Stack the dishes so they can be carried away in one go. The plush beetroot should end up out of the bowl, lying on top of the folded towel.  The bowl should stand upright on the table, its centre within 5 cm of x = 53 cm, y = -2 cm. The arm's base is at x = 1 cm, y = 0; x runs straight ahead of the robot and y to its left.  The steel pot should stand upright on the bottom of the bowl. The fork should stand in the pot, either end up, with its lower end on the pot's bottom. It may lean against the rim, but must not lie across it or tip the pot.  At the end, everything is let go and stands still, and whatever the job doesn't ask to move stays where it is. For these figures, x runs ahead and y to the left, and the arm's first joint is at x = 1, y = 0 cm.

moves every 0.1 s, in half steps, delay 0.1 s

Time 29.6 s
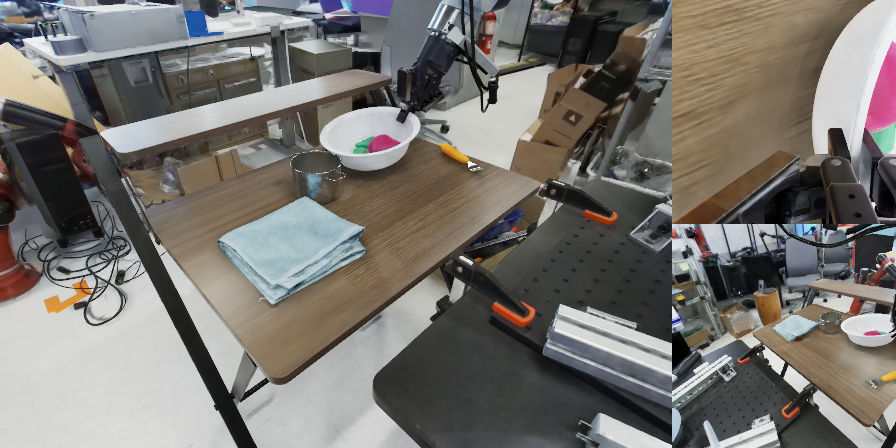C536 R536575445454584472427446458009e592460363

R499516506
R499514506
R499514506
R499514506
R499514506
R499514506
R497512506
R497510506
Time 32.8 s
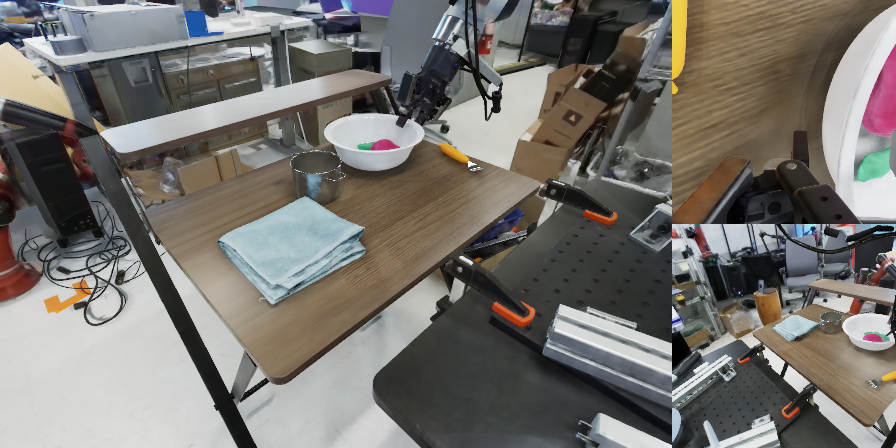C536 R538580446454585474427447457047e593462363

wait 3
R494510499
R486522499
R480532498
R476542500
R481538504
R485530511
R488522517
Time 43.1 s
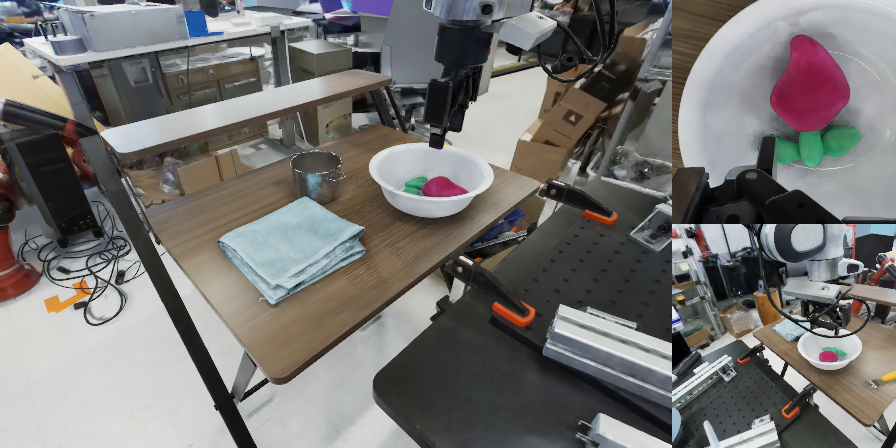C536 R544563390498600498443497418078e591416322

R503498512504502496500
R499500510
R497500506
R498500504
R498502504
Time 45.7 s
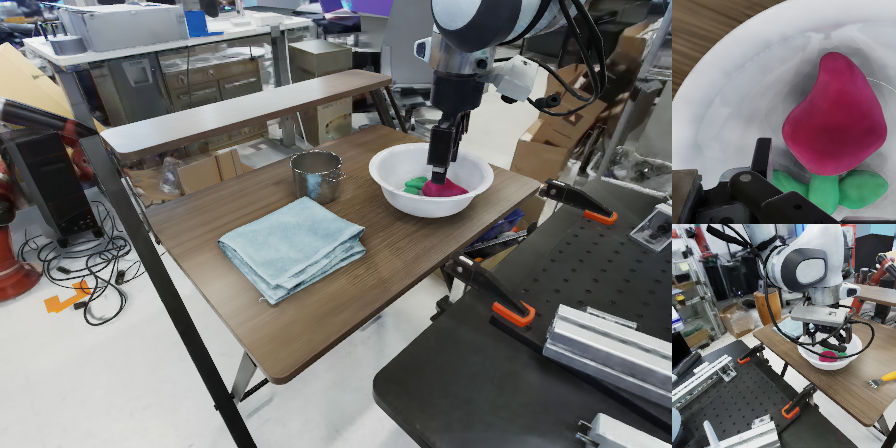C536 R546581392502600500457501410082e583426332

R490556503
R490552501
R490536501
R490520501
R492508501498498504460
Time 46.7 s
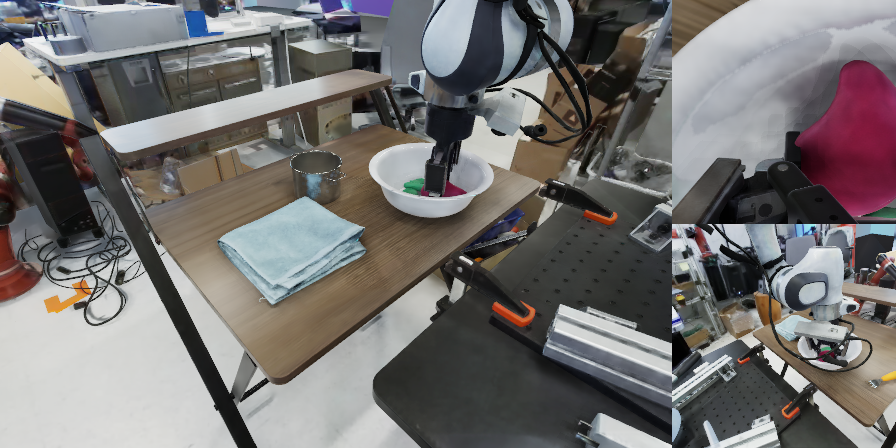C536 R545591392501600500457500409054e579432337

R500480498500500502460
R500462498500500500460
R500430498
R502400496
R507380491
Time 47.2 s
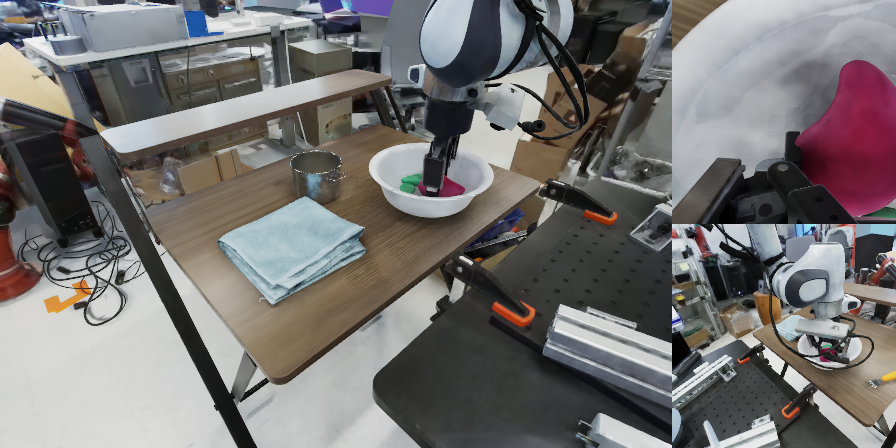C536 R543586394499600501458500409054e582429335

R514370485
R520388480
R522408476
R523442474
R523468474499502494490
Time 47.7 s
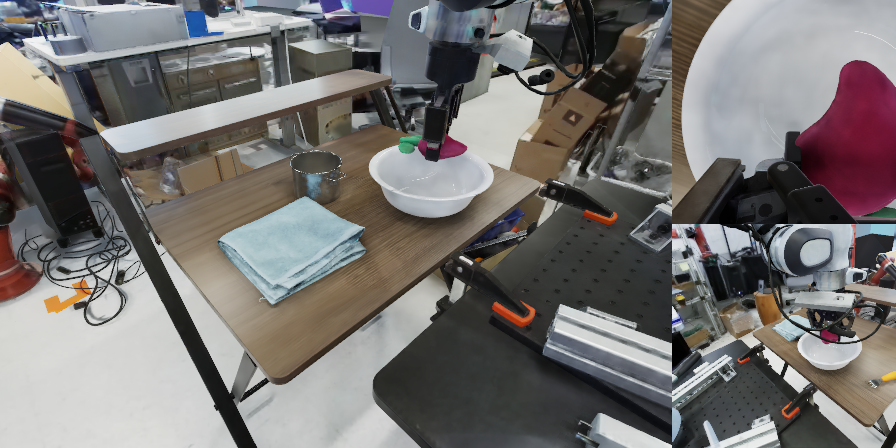C536 R543568395497600500459499409054e588421328

R520486478499502494490
R520494480499502494490
R518494484499502494490
R516492485501502494490
R513492487501504494490
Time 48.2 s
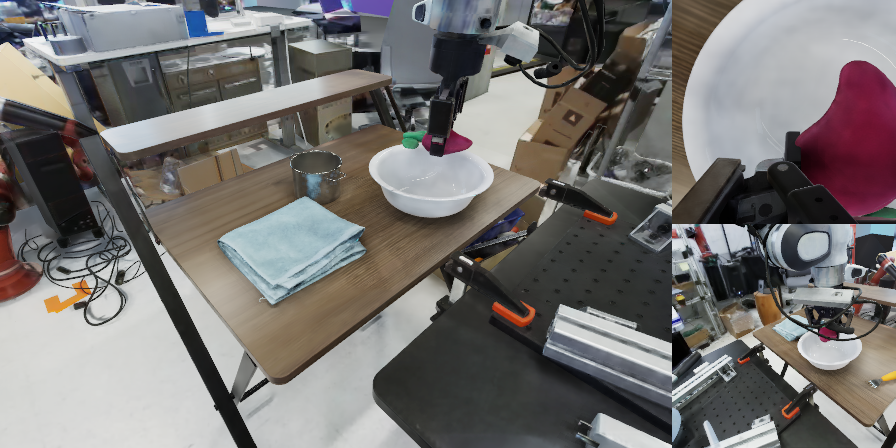C536 R544567394499600500459499409054e590419326

R509490489
R505492492
R502496498
hold
hold
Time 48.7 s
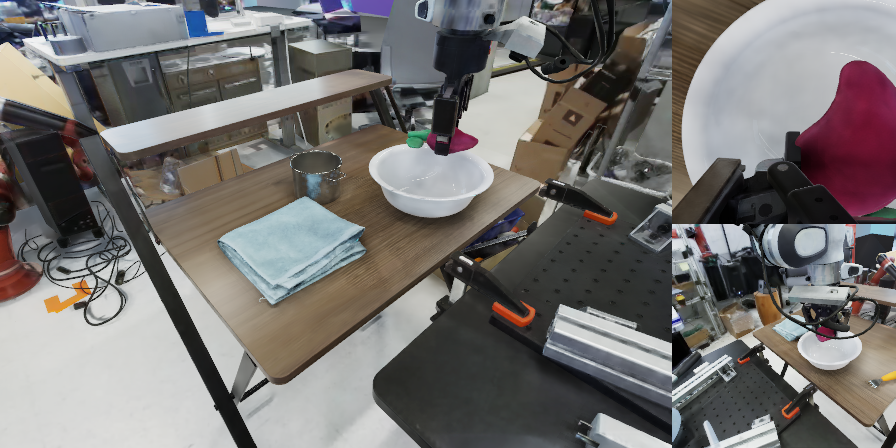C536 R545566392500600500457500410054e590418324

R500504502
R498504502
R498504502
R498504502
R498504502
R498504502
R498504502
R498504502
R498504502
R498504502
R498502502
R498502504
R498500504
R496500504
R477500494500502502490
R458502482500506502490
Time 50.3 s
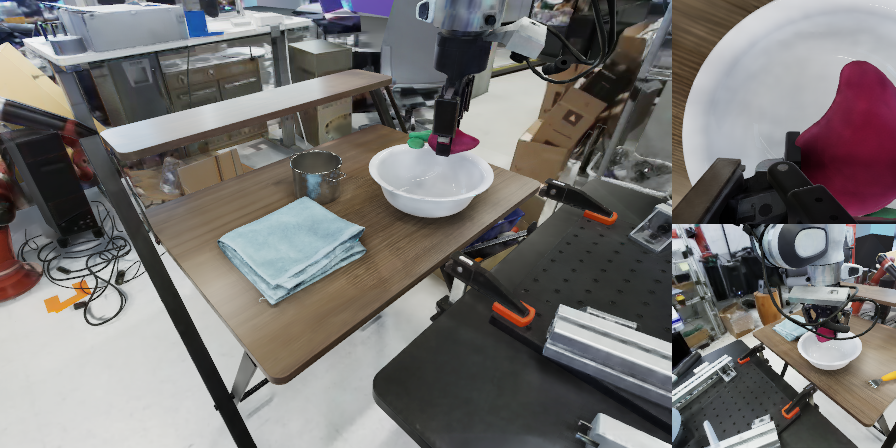C536 R545566392501600500457500410054e589418324

R435506469500512502490
R418508458500516500490
R412508455500518500490
R412510455500518500490
R414510457500518500490
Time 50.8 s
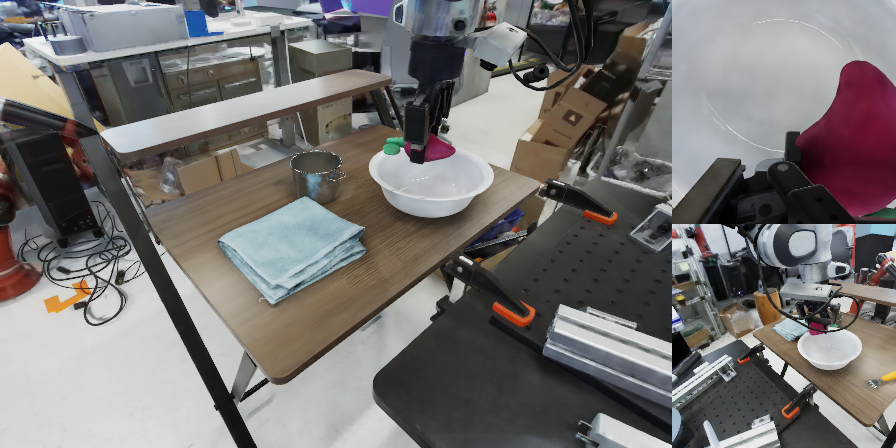C536 R531567384500600500450500414054e585419322

R416510459498520500490
R440506474498514498490
R440506472498514498490
R437506470498516498490
R425508464498518498490
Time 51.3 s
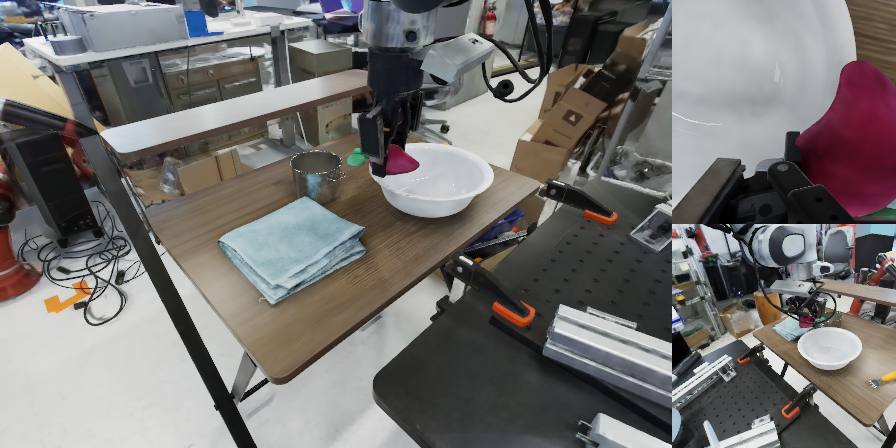C536 R518568377500600500442500419054e579421320

R440506472498514498490
R437508468498514498490
R433508467498516498490
R423508462500518500490
R441508470500512500490
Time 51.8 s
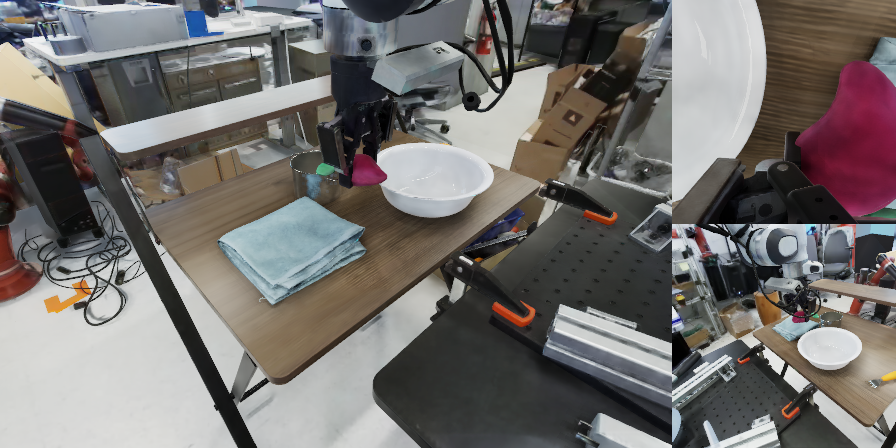C536 R505569371500600500434500425054e574424318

R437508468498514498490
R433510467498516498490
R421510464498518498490
R438508472498512498490
R440526472498512498490
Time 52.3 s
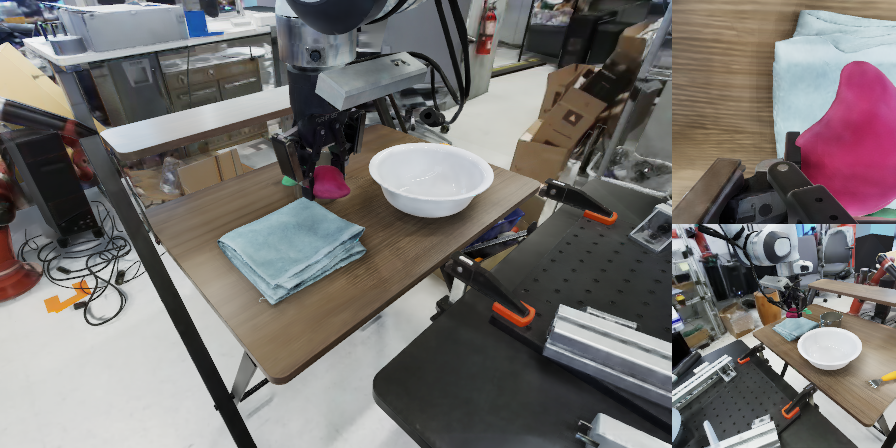C536 R493570364500600501428500431054e568428316

R442544474498514498490
R454542481498512500490
R465556485498508500490
R475564491498506500490
R482566498
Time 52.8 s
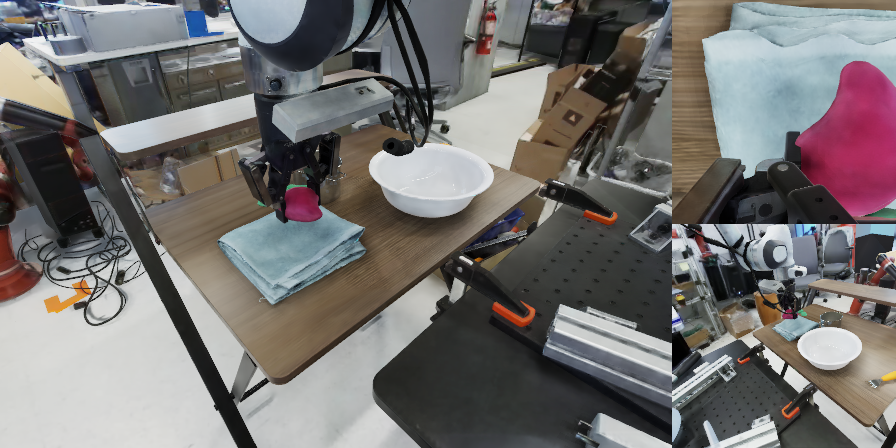C536 R486577359501600501425501434054e562434315

R486566501
R486546501
R486526501
R486510501498504504534
R486500501497504506534
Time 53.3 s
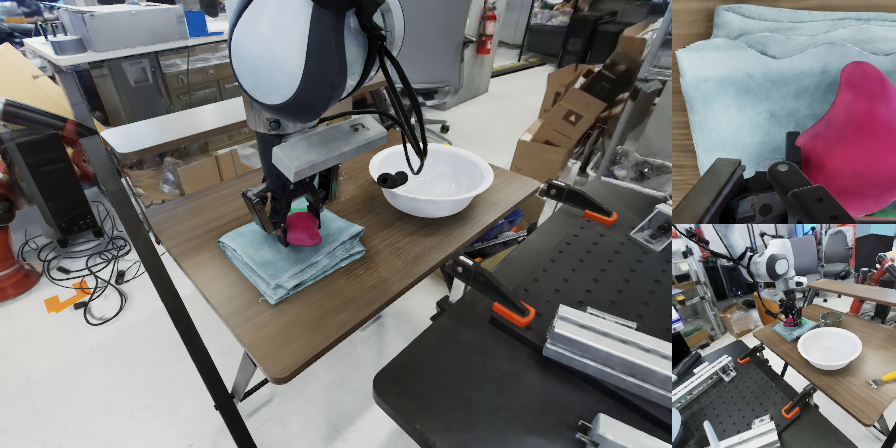C536 R486586360502600501424502435054e558440316

R488498499497504506534
R492500499498502504525
R498480500498500502516
R500462500498498500507
R504426504
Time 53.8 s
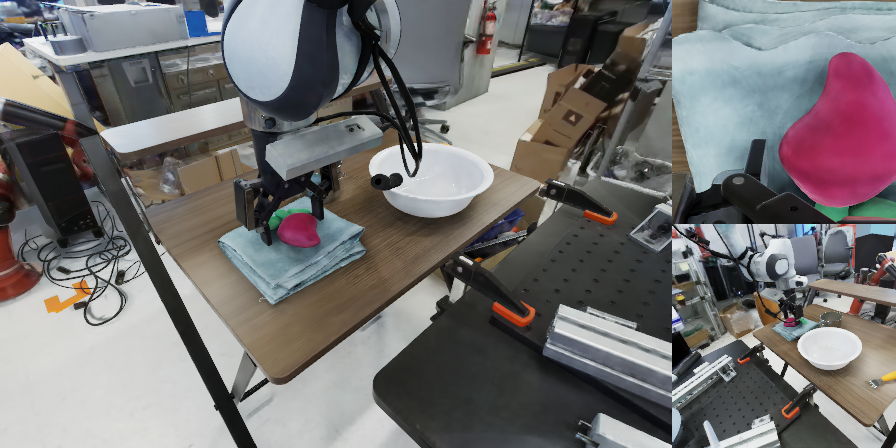C536 R484585360500600501423500436087e558439316

R510394505
R521390528498498498493
R535398554498498498493
R549428577500496496486
R558456588499496494491
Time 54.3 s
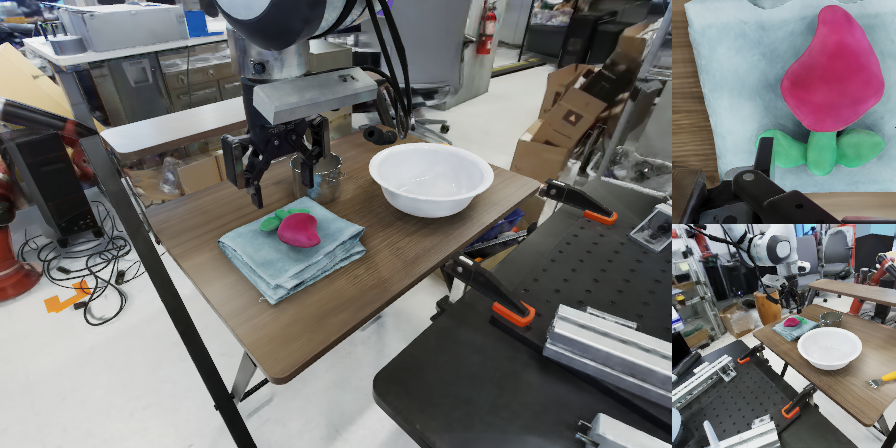C536 R482569366497600500422498437078e563433317

R556476588499494494494
R548484587499494494491
R542486587499494494491
R536486584501494494491
R532488588501494494490
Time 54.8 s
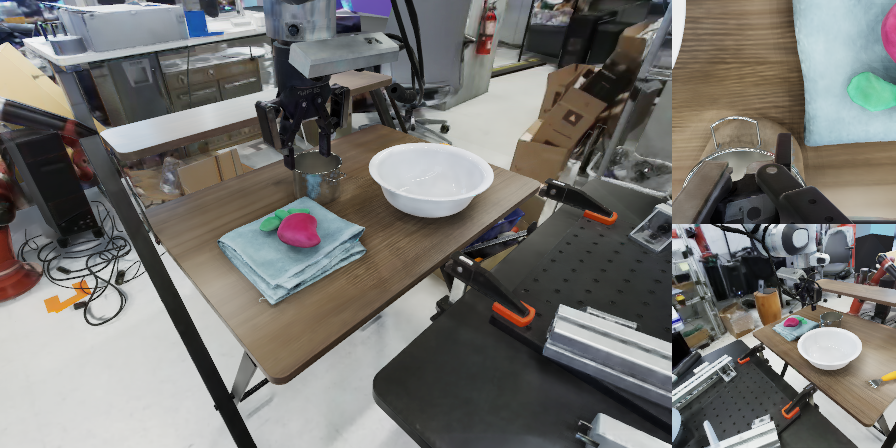C536 R490565383498600500422498437062e567432323

R531492592501496494491
R531494590499496494494
R530496585499496494492
R525496575498494496492
R520496562498494496494
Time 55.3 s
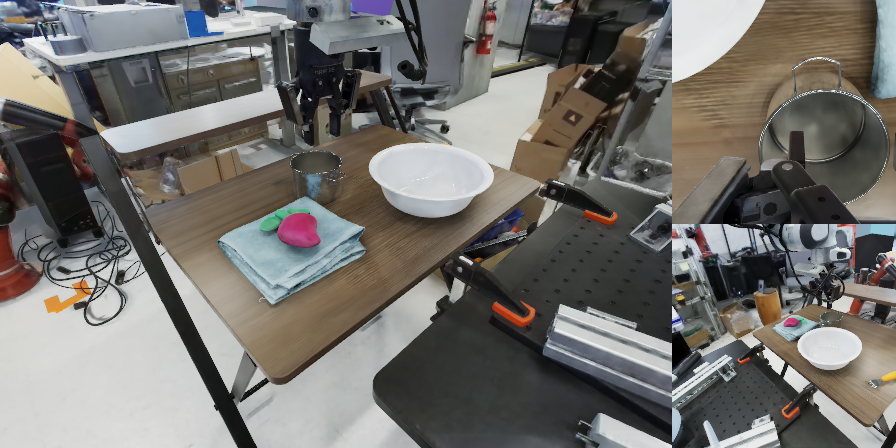C536 R495563399498600501422499437044e569435328

R515498548498494496500
R512498537498496496500
R510500525498496496500
R510500521498496496500
R510500519498496496500
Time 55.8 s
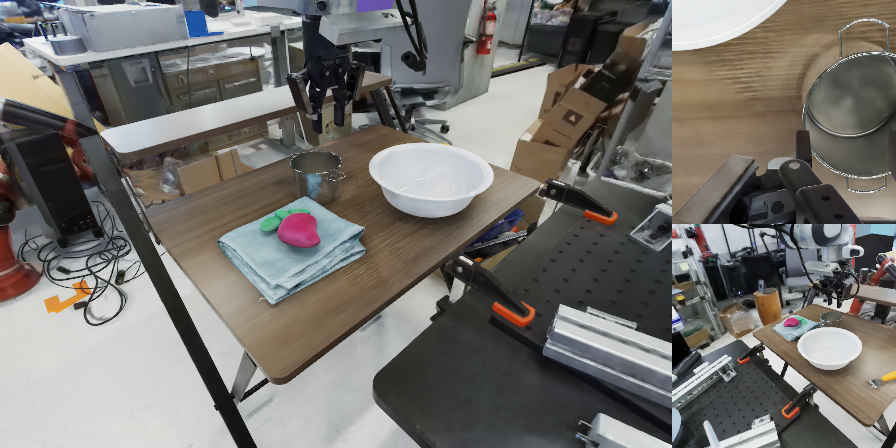C536 R497562407498600501422499437044e569437332

R512500519496496496500
R512498521496496496500
R514498521498496496500
R510498519498496496500
R509500511498496496500
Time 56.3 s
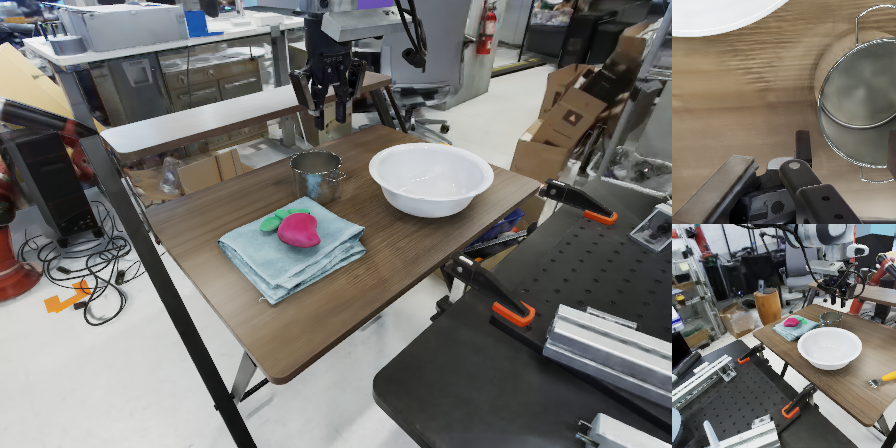C536 R498562410498600501422499437044e569438333

R507502507498496496500
R508502503498494496500
R510502503496496496500
R510500501496496496500
R508500503498496496500
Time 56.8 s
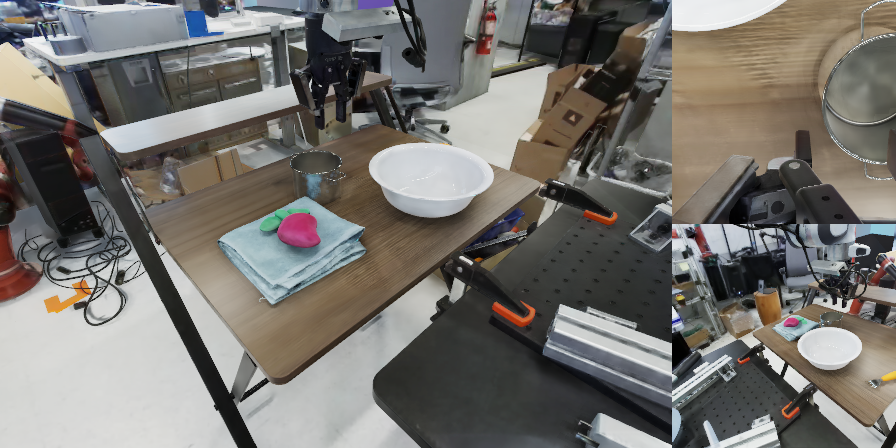C536 R498562410499600500422499437044e569438334

R506500503
R504500502
hold
hold
hold
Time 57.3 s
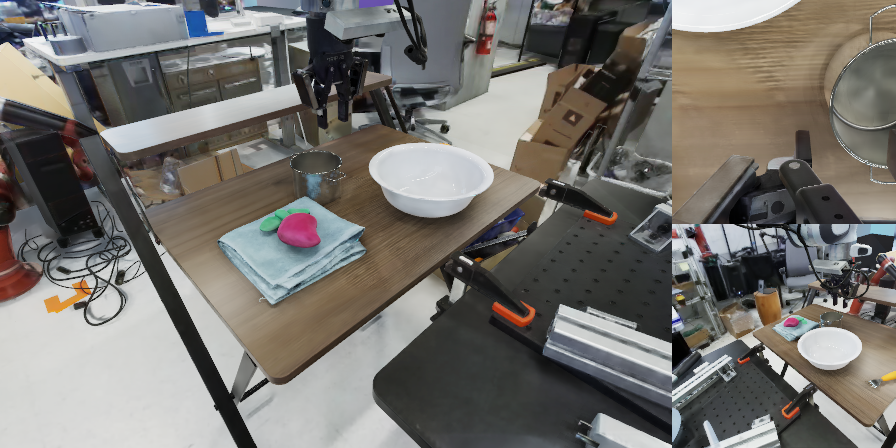C536 R499562411500600500423500436044e569439334

hold
hold
hold
hold
R502522500
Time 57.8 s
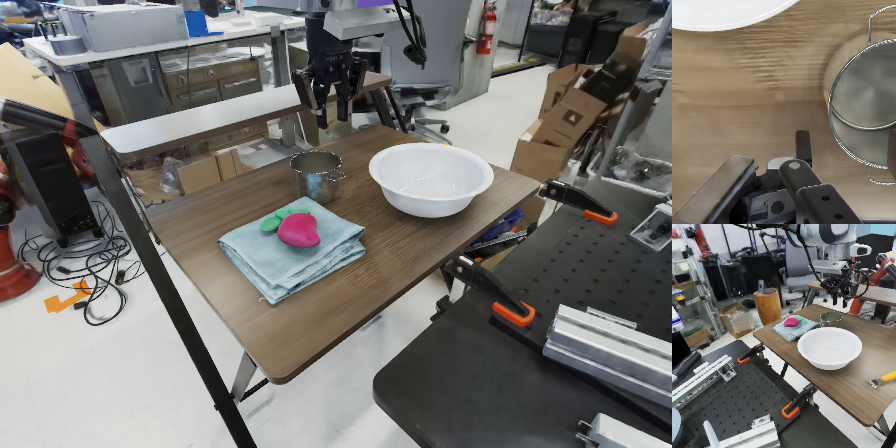C536 R499562411500600500424500435044e568440334

R502546500
R502574500
R500594504
R495578506
R493570507
R489562509
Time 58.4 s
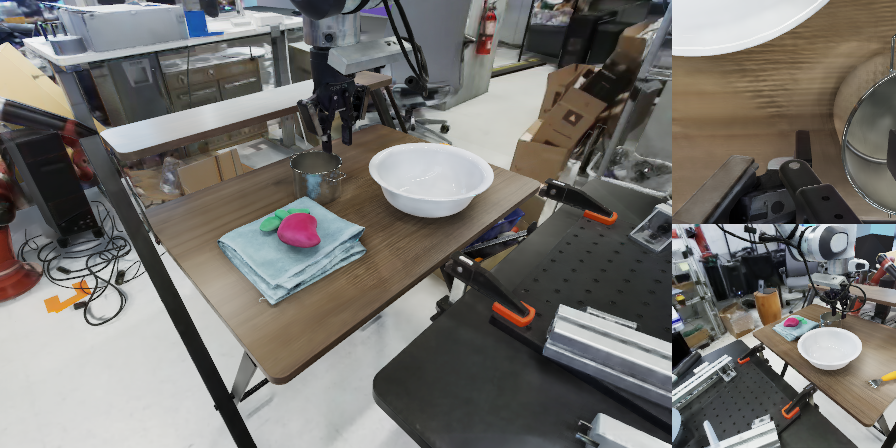C536 R501576410503600499423502436044e566445336

R487554509
R487552509
R487536507501500506500
R487522507499500506500
R487508507499500506460
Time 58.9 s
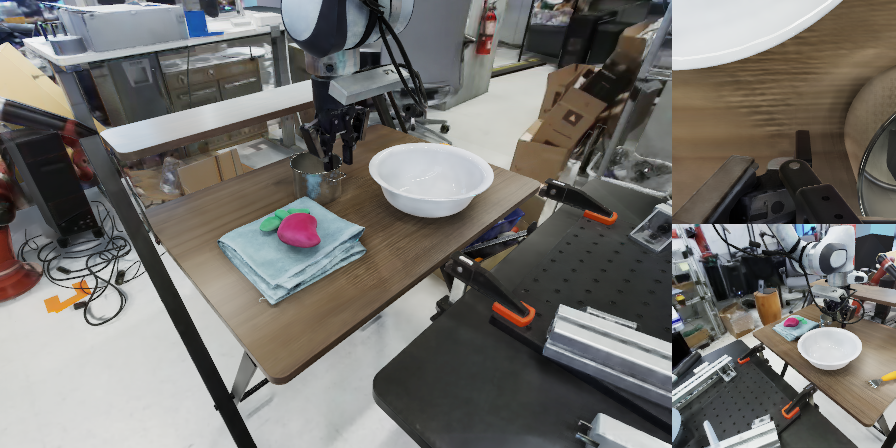C536 R501585410503600500423502436044e563450338

R487500507499500506460
R489498505499500506460
R490500501499500506470
R494502501499500506480
R496502502500500504489
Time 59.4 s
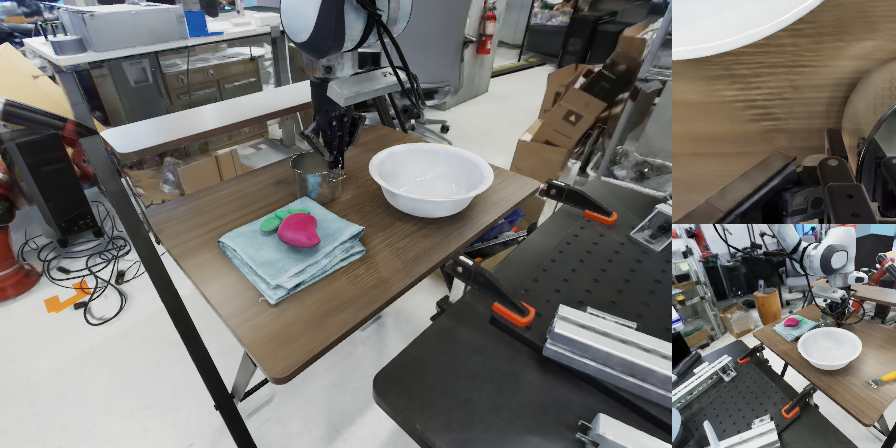C536 R499584411501600500423501436004e564451338

R498484500
R500468500
R500436498
R500404496
R505382492
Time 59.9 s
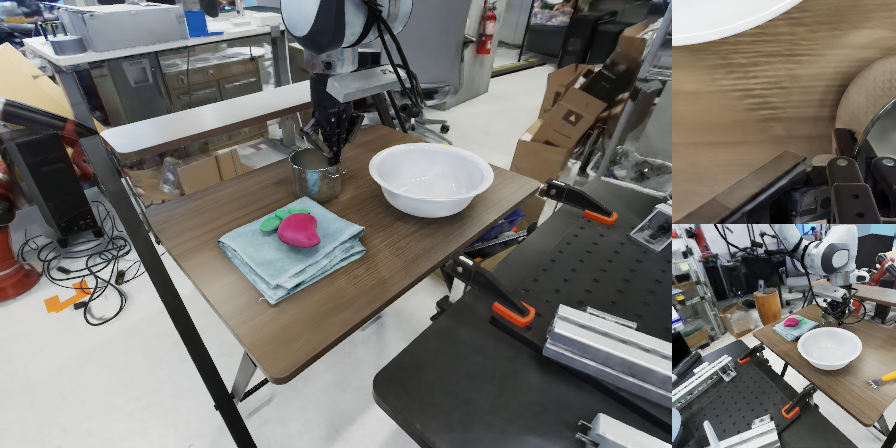C536 R498581412499600500423499436004e565449338

R511370487
R520386484
R526408480499500494497
R530442481499500492497
R532470481501500492497
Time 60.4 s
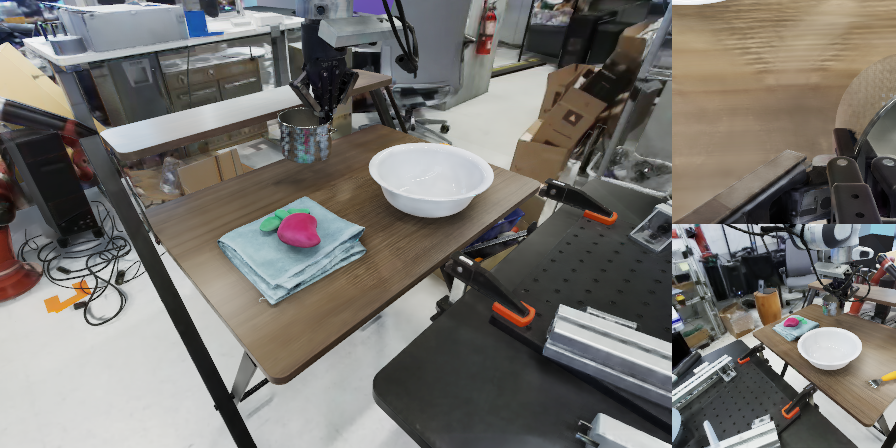C536 R495563413497600500423497436004e568442336

R532486483501500492497
R530490485501500492497
R527488487501498492497
R525486488503498492497
R521484490501500494497
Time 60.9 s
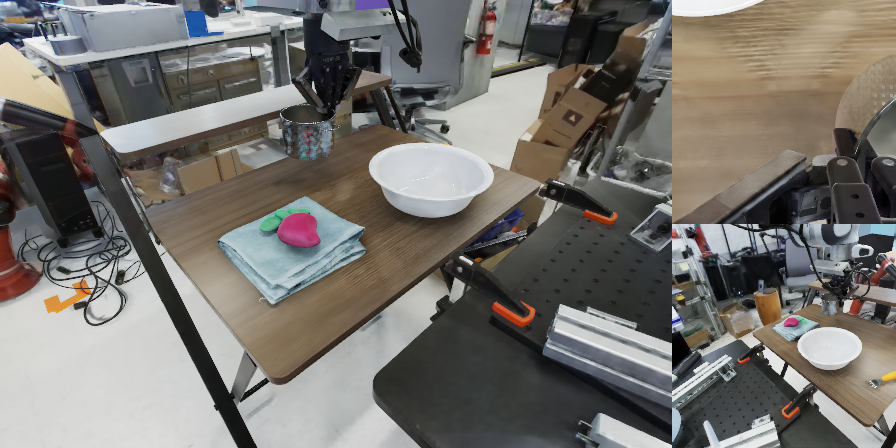C536 R497563412498600500424498435004e569440335

R515486489
R509490491
R503496494
hold
R498506502
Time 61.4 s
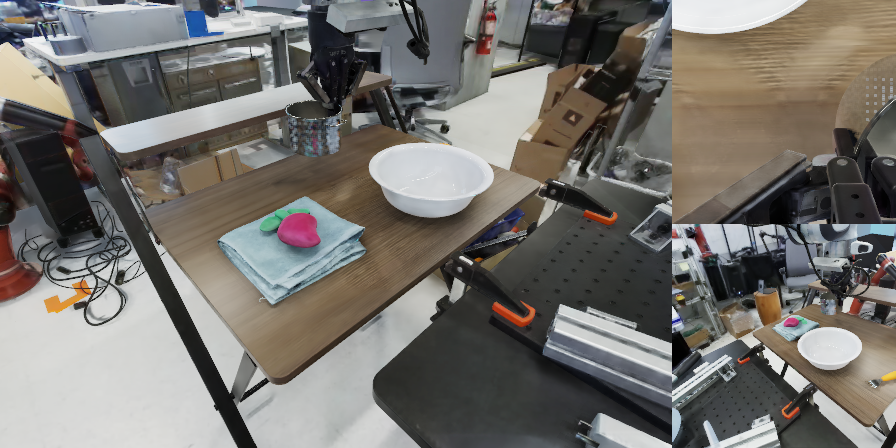C536 R499560410500600499424500435004e570437334

R498506504
R497504506
R497504506
R496504504
R496504504
R496504504
R496504504
R496504504
R496504504
R496502504
R495500506
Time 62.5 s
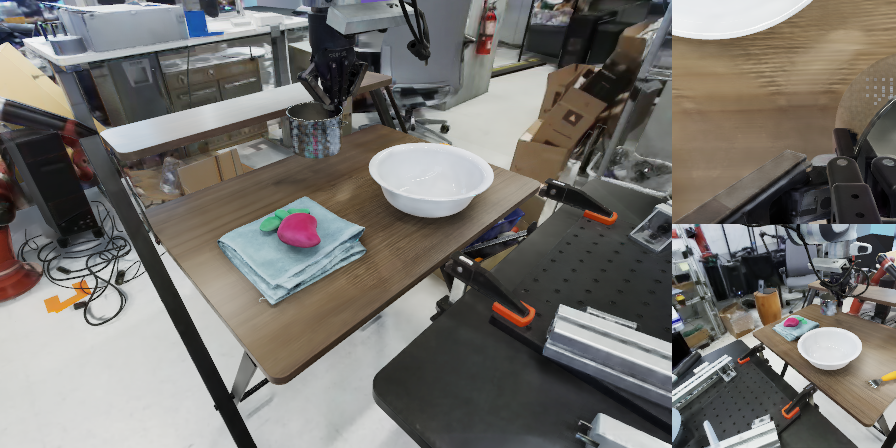C536 R500561410500600499423500436004e570438334

R495500506
R496500504
hold
hold
hold
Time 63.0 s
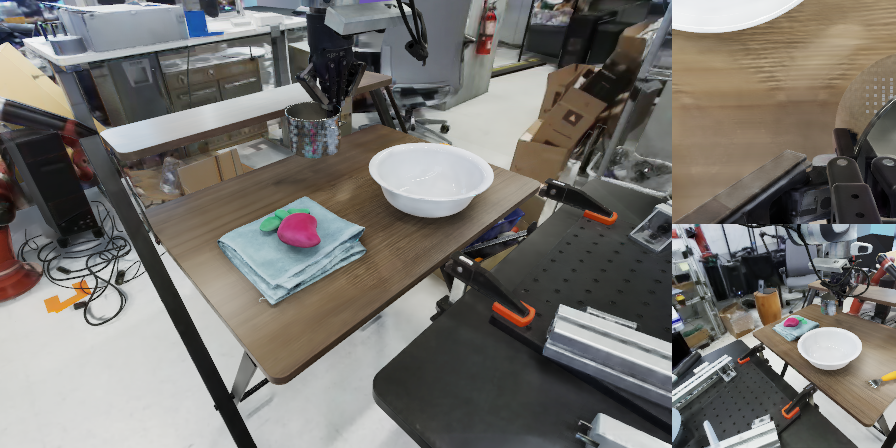C536 R499561411500600500423500436004e570438334

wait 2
R523498494500504500497
R545498488500508500497
R574498479500512500497
R595494471500516500497
R608488462502518502497
R613482455502518504497
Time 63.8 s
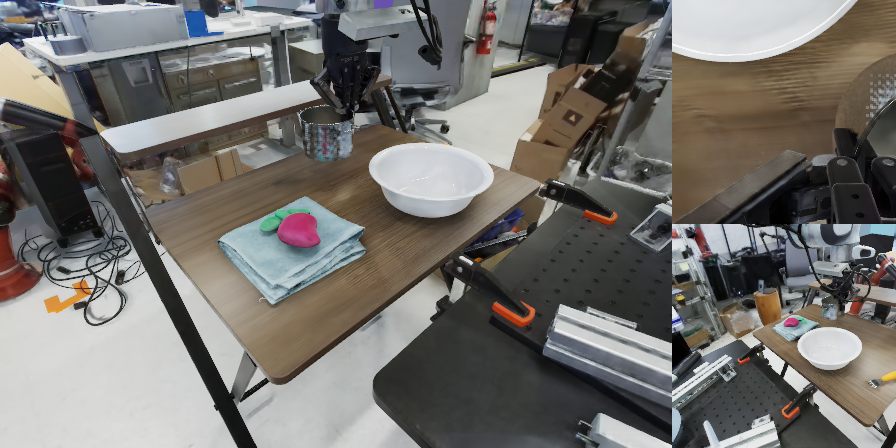C536 R509563411502600499419501441004e573435333

R614480449502518504497
R614478447502518504497
R587480452500514504497
R587480452500514504497
R589482453501516506497
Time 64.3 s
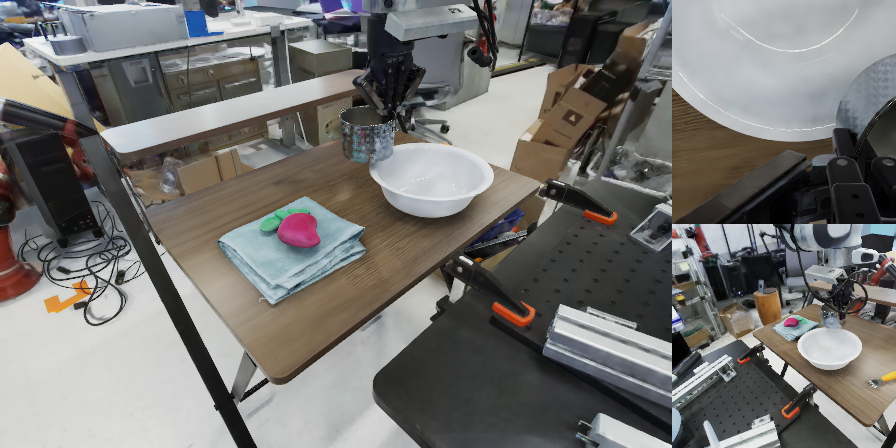C536 R525562407503600499414502449004e580427330

R599484454501518506497
R581486458501514506497
R585486456501516506497
R587486454501516506497
R585488454501516506497
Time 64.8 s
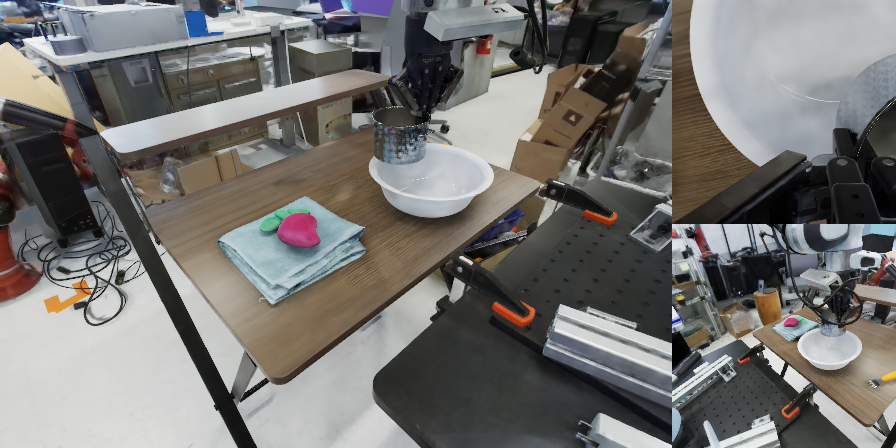C536 R540562403503600500410502457004e585422327

R575510457501514506497
R560532462501512506497
R537560468501508506497
R523580474502506504497
R510588483
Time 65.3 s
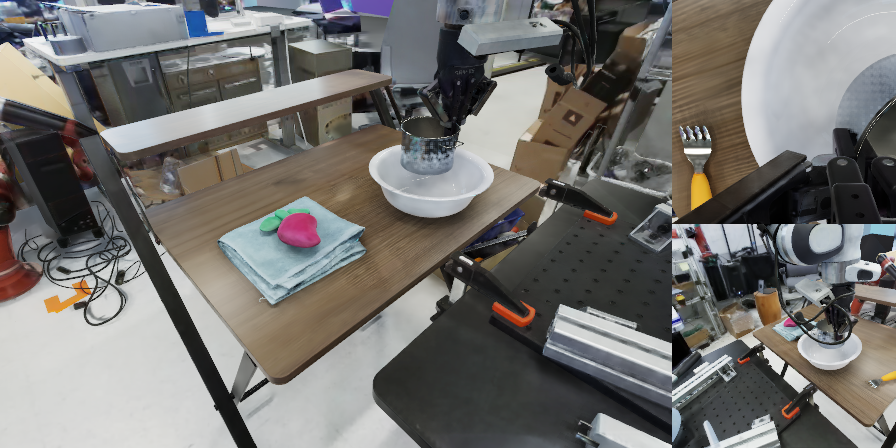C536 R550568399502600500407502464004e587421328

R505590488
R503580492
R502566498
R500540502
R498520504501496506497
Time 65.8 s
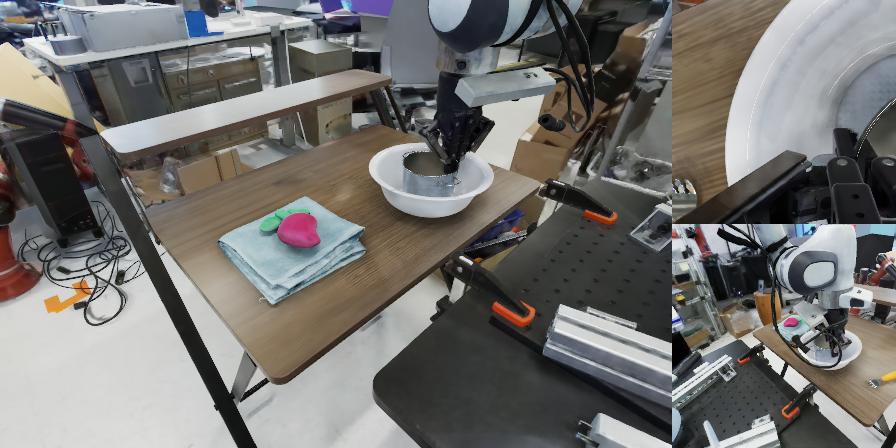C536 R551582397502600500406502465004e583427333

R498506504501496506497
hold
R502504498500498504525
R502504498500498504525
R502504498502498502522
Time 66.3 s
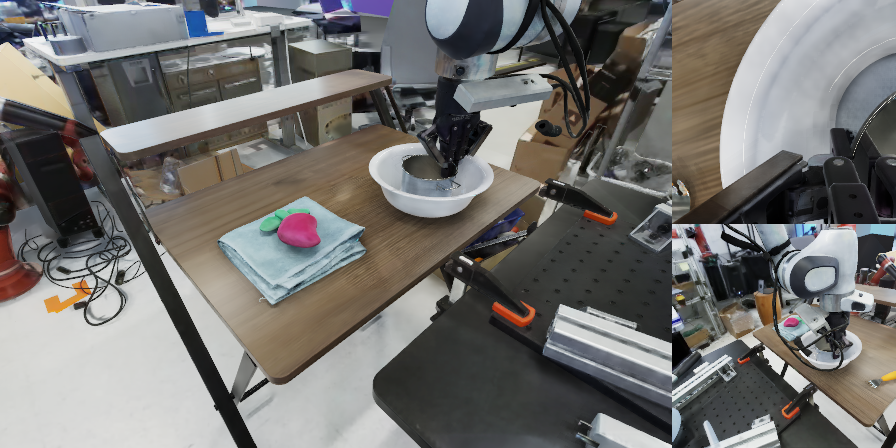C536 R550583398501600499407501464016e582428334

R502502498502498502512
R502482496
R503462494
R504424496
R506392497
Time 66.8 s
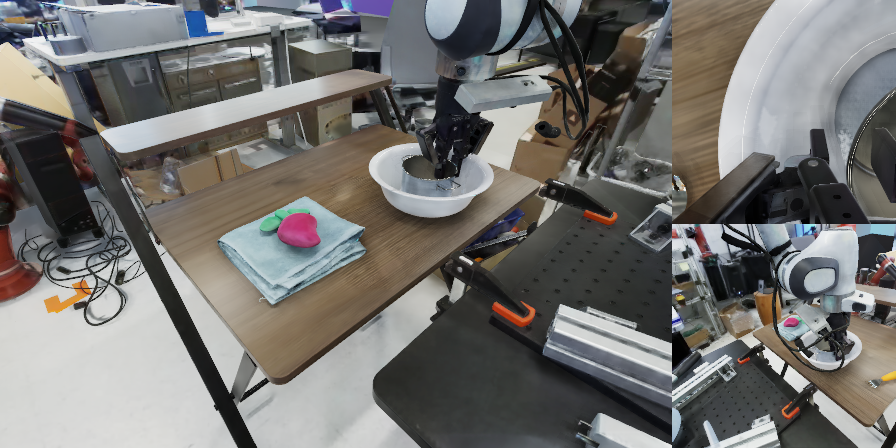C536 R549582399499600501407500463028e583427334

R515386516492500495500
R525394531487500493500
R531424555483500490506
R533456578483500488506
R532480586483500488500
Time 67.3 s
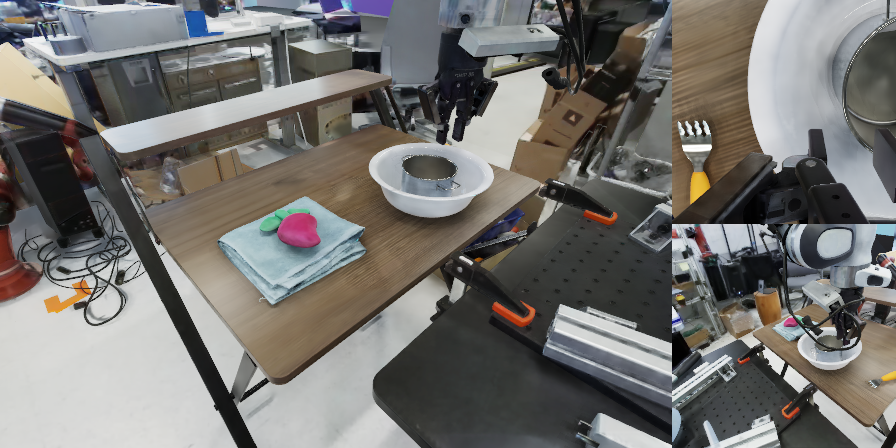C536 R551566406499600495407497464034e588423332

R531496594481498486500
R528506599479498484500
R524508599481498484500
R524508605481498484506
R524506607481498484506
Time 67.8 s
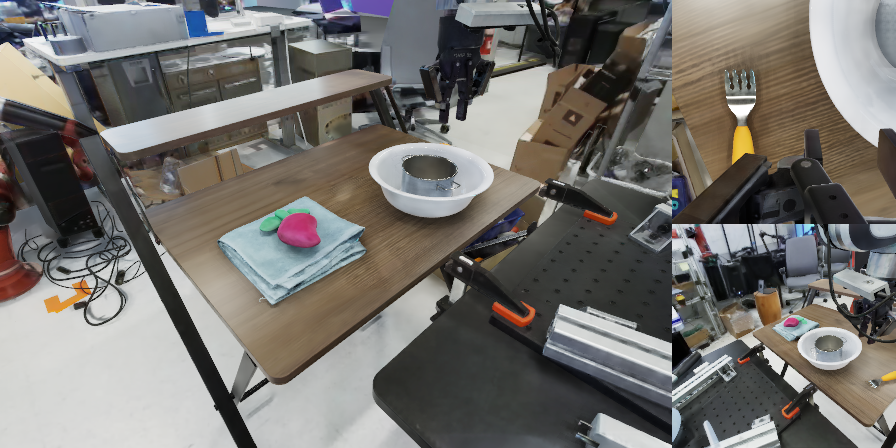C536 R555565421503599484407497464036e588431341

R524504605481498484500
R522502599483498484500
R521502589485498484500
R519500576487498487500
R516500564489498487500
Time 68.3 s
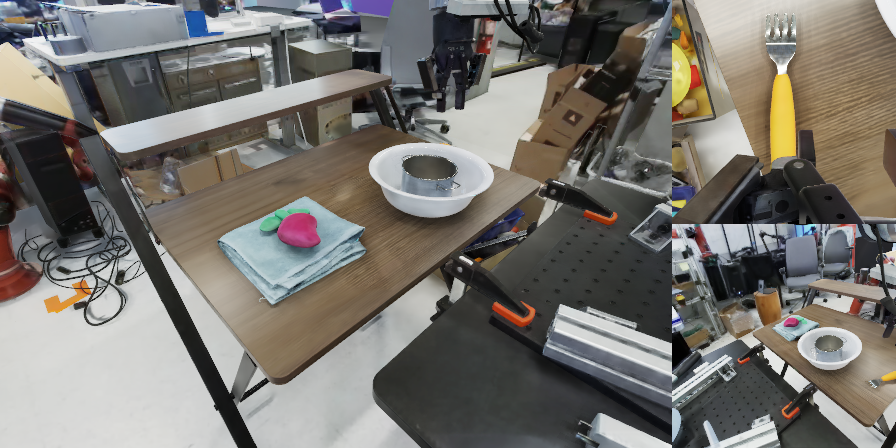C536 R558565436506596474407496464041e587444352

R513498554491498487500
R510496539493498487500
R509494533495498487500
R511492529495498489500
R513490527495498489500
